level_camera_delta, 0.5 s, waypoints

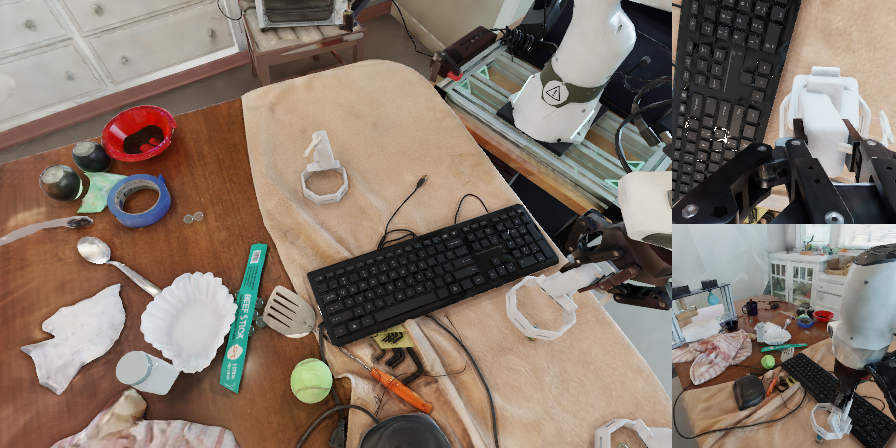R 340 473 173, -9 99 7, 57 11 -82, 28. Camera 638, 1 88 47, 100 -1 0

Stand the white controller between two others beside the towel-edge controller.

R561508402504520500473
